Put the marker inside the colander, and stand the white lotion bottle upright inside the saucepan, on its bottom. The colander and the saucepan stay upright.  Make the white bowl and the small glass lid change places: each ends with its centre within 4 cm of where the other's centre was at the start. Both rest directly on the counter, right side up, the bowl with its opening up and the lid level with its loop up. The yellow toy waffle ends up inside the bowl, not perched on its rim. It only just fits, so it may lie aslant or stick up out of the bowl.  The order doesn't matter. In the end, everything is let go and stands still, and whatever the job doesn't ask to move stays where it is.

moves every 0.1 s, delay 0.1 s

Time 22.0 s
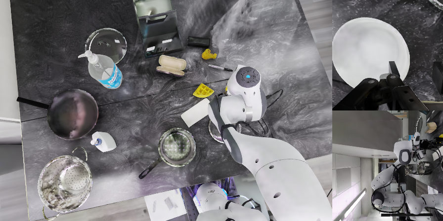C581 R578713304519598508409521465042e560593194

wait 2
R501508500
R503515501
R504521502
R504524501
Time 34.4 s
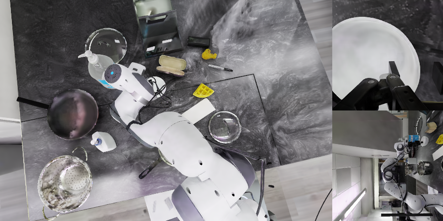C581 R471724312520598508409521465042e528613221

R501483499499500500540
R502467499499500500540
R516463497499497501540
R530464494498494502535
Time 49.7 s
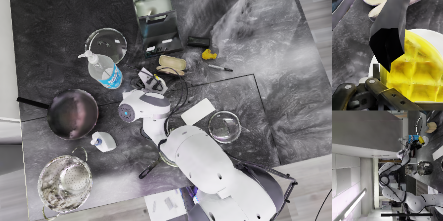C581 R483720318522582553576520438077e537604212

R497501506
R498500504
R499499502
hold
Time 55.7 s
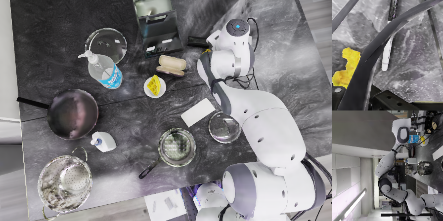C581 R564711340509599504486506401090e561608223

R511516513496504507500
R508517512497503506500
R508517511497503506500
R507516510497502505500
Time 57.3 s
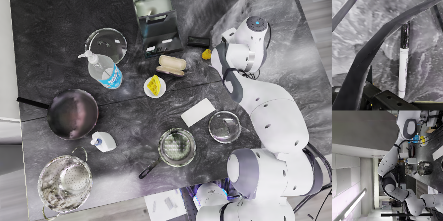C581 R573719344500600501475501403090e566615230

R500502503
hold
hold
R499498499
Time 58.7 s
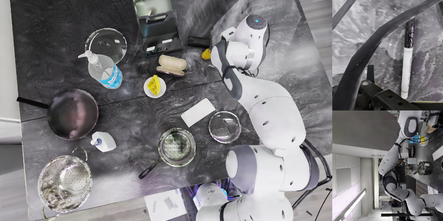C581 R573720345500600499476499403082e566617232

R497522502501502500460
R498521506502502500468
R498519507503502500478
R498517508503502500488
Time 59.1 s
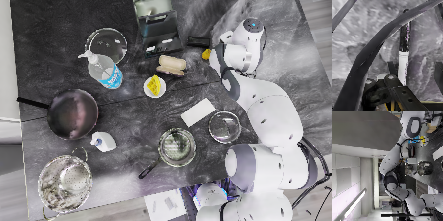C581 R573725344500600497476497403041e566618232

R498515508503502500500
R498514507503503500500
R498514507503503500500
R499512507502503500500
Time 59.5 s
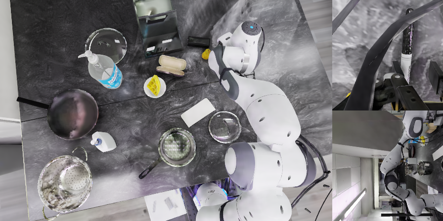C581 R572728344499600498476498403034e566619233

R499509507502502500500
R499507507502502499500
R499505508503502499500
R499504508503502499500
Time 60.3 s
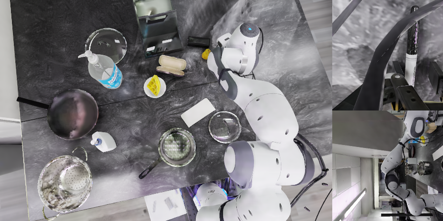C581 R572731345499600500474499403034e566620234

hold
hold
hold
hold
R501499500500500500466
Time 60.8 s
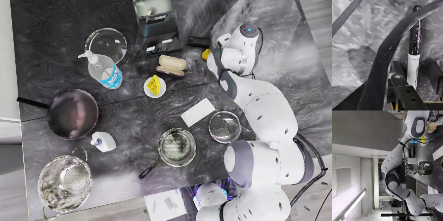C581 R572731346499600500474500404034e566621234

R500499500500500500466
R500499499500500500469
R500500498499500500480
R499500498499500500489
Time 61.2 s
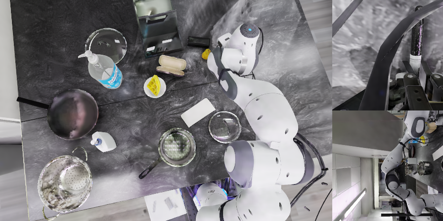C581 R572731346499600501474500404011e566621234

R499500498499500500489
R499500498499500500489
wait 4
R500476498
R500452498
R500453500
R500461501
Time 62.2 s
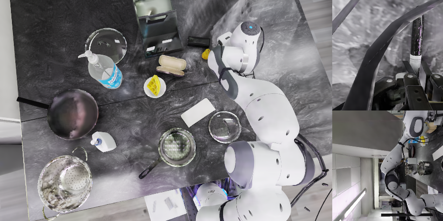C581 R572727345499600499474499404011e566620234

R500477500
R500491500
hold
hold
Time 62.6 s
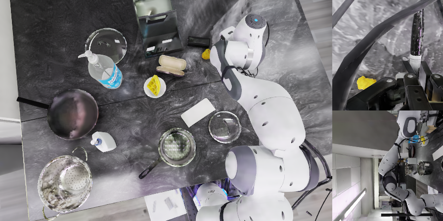C581 R572719345500600500474499404011e566617231

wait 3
R491489492
R483476484
R474473474
R469472464
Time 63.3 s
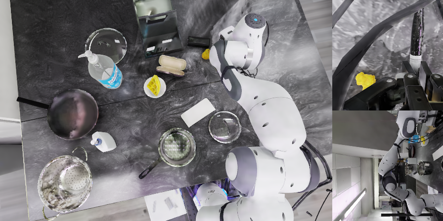C581 R570717345499600500474500404011e565615230

R467476459
R466482455
R467486454
R468489456500501500490
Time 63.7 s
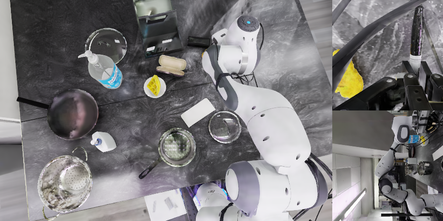C581 R560710336499600498474498403011e562608222

R468490458
R467491460
R468492461
R467492461
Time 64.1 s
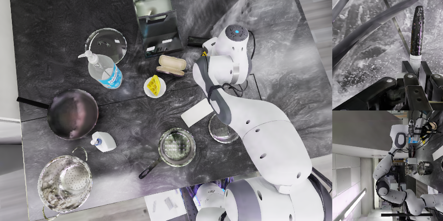C581 R550708324500600496474496403011e559602214

R467491461503501501490
R468491462503501502490
R468490462503501502490
R468490463503501501490
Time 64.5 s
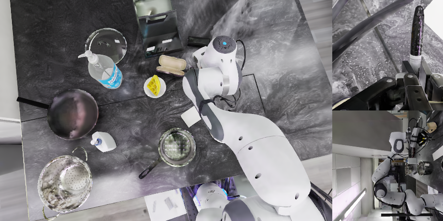C581 R540707313499600495475495403011e556597206

R468490464503501501490
R467490464503501501490
R467490464503501502490
R468491465503501502490
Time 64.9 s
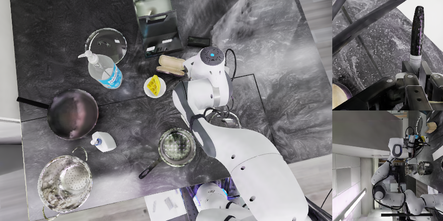C581 R530705303499600494475494403011e554594197

R468490465504502502490
R468490465504502502490
R468490466504502502490
R468490466503501502490
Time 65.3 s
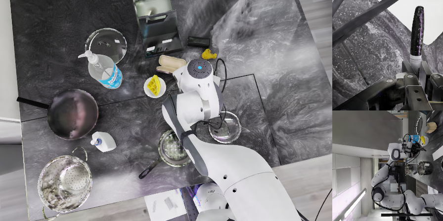C581 R520703292499600494475494403011e552592189

R468490466503501502490
R468490466503501502490
R468490466503501502490
R468489465503501502490
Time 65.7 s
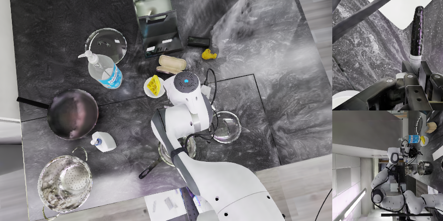C581 R510701282498600494475494403011e551591182

R468489466503502502490
R468488465503502502490
R468488465502501502490
R469488465
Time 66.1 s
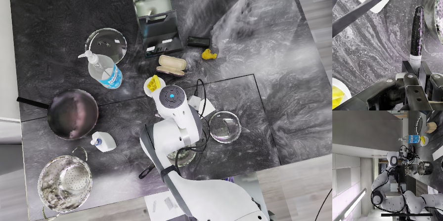C581 R500700272498600494475494403011e550590175

R469488465
R468488464
R469488464
R468488464
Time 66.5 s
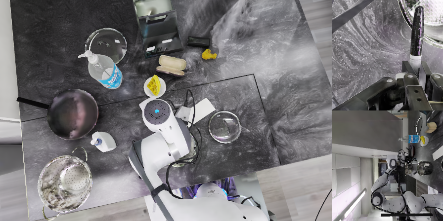C581 R490698262498600495475494403011e550590169

R467488464
R468488466500502502490
R467487466
R466487467
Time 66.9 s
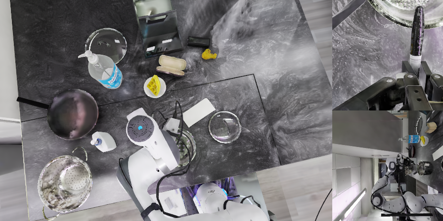C581 R480696251498600495475494403011e550590164

R465487468
R463486469
R461485469
R461484471499501503490
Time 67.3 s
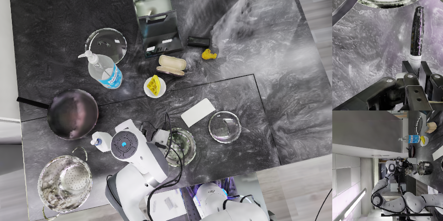C581 R470695241498600495474495404011e550591162

R459484472499501503490
R458484473499501503490
R457485473499500503490
R454486473498500503490
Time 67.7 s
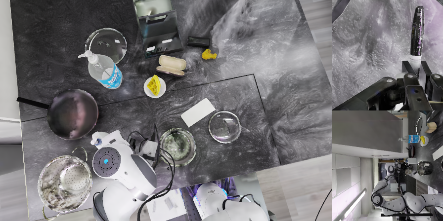C581 R460693232497600496474495404011e549591161

R452487474497500502490
R452488476497501502490
R451488478497501502490
R451488479
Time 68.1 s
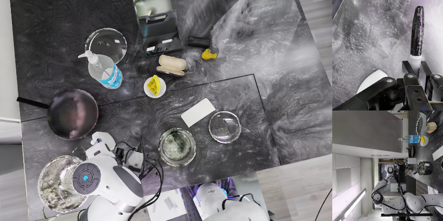C581 R448691223496600495474494404011e547591163

R452488481
R451488483
R450488484
R450489485
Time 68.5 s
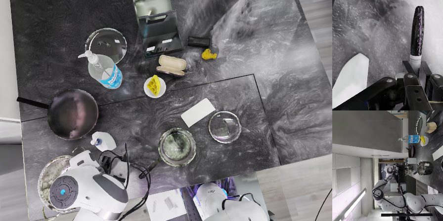C581 R436689216495600495474494404011e543591168

R449489486498500501490
R447489486
R448490487
R446490489
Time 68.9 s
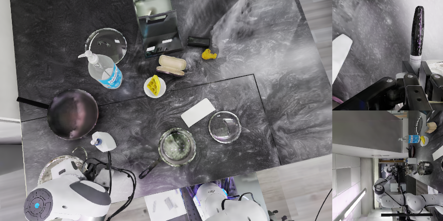C581 R423687210494600495474494404011e538592177

R445491490497500501490
R445491491497500501490
R445495492497500500490
R444498492
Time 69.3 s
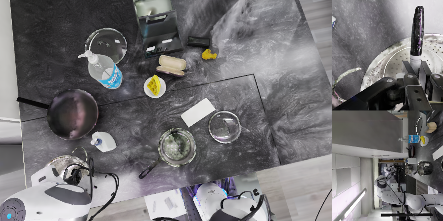C581 R409684205493600494475493404011e530596187

R444501493
R447513495
R451523497498501500490
R456530499
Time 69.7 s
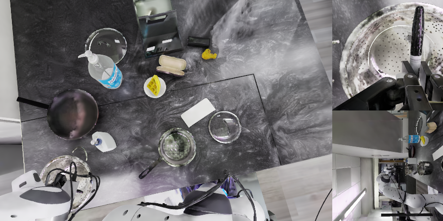C581 R396685201493599493475491404011e520603195

R467538501
R475544503
R481547504
R484549506
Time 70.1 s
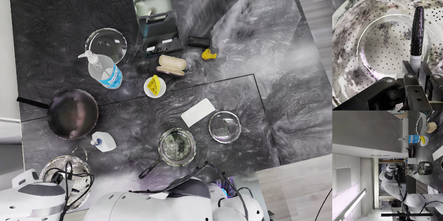C581 R389695199495599490475489404011e511610200

R488550506
R491548505
R494537505
R495532505503501501490
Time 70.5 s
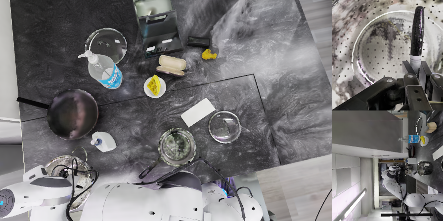C581 R386709199495599489475488404011e507615202

R495527505503501502490
R496525505503501502490
R496524505503501501490
R497522505503500501490
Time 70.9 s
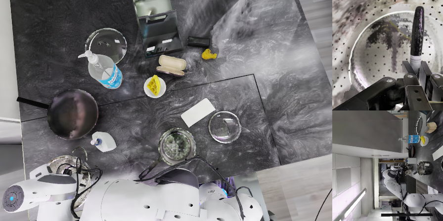C581 R386716199494599489474488404011e505617204

R496519505503500501490
R496518505503500502490
R496517505503500502490
R497517505504500501490
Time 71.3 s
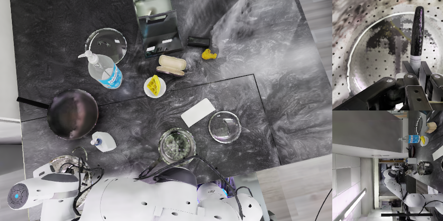C581 R386720199495599488474487404011e504619204

R497516505504500501490
R497513505504501501490
R497510504503501502490
R497508505503501502490
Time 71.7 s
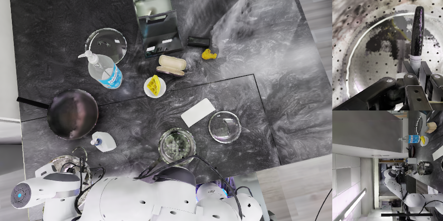C581 R386722199495599489474488404011e504620204

R497507505503500501490
R498507506503500501490
R498507506503500501490
R498506504
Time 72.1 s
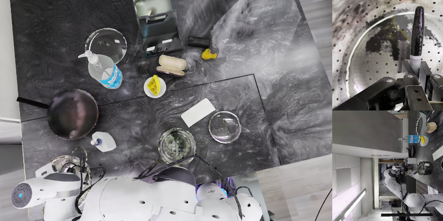C581 R385723199494599489474488404011e503620204

R499504502
hold
hold
hold
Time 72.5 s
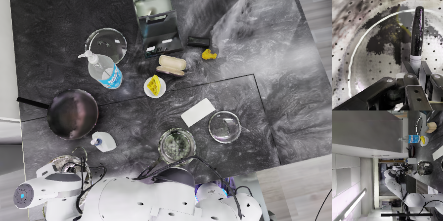C581 R385724200493599491474490404011e503620204

hold
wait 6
R501498501500500500540
R501498501500500500540
R501498501500500500540
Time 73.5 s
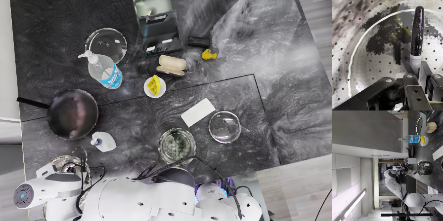C581 R385724200493599491474490404017e503620204

R501498500500500500540
R501499500500500500533
R501500500500500500523
R502500500500500500513
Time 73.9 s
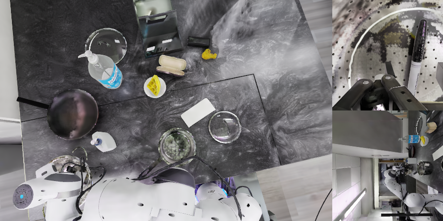C581 R385724200493599492474490404055e503620204

hold
hold
hold
hold
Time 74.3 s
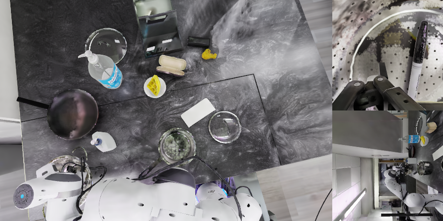C581 R385724200493599492474490404064e503619204

hold
hold
R499482499
R499463499
R500440499
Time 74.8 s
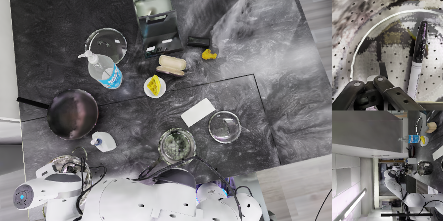C581 R385722201493599492474491404064e504618203

R501423497
R509419505498495497500
R516421512498489497500
R526436525499481497500
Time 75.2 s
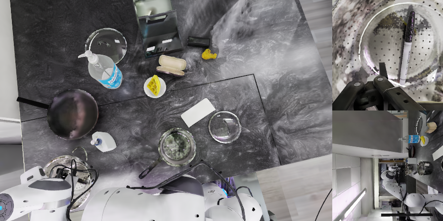C581 R386702202492600495475493404064e509612200

R533450535499476497500
R535465536498474496500
R534473534498475497500
R529479526497477497500
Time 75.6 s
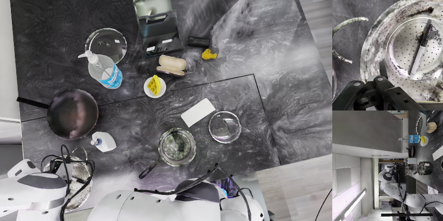C581 R394687214495600497494496400064e516607199

R528481523498477498500
R530480522498476498500
R528481520498478498500
R530479522498478498500
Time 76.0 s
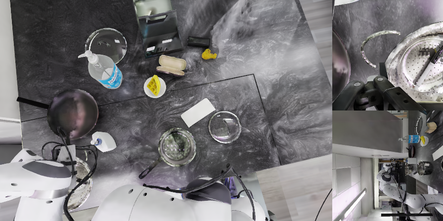C581 R402682224497600497514498401064e521604200

R531479523499477499500
R528480521499478499500
R530481522499478499500
R528482521498479499500
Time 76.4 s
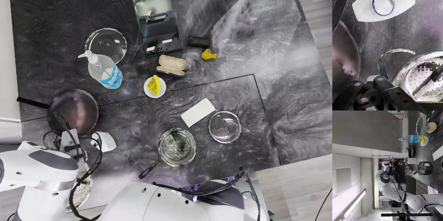C581 R410677233499600500533500406064e526602199

R526484519498480499500
R520487512498484500500
R516492508497486500500
R514496505497487500500
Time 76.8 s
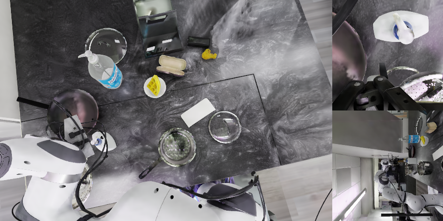C581 R417674241500600501547501412064e529600198

R512497504497488500500
R510498504497489501500
R507497503497490501500
R505496502497491502500
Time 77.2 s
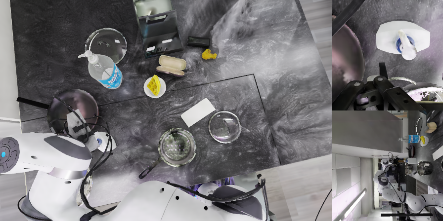C581 R421674244501600502555501416064e531599198

R503496502497492502500
R503496502498492502500
R502496502498492503500
R499496500498493503500
